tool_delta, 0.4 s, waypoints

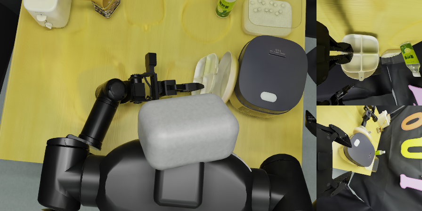R 502 986 159, -24 60 76, 95 0 30, 92. L 159 1172 257, 93 34 13, 35 -93 -7, 3. Camera 1268, 0 99 16, 100 0 0

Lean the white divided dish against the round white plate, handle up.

L498498505501500500497
